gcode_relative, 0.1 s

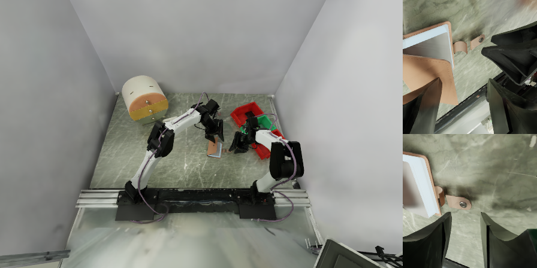R 267 -213 35, 23 39 -89, -19 -88 -43, 34. L 308 -121 85, -10 -58 -81, -12 -80 59, 50. Camera -188 9 956, 52 -3 -85, -1 -100 3

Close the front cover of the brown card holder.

T1 G91 G1 X0.0 Y0.0 Z0.0 A0.1 B0.1 C-0.1 S34.0
T2 G91 G1 X1.2 Y-1.2 Z-2.9 A-0.6 B0.1 C-0.2 S49.8
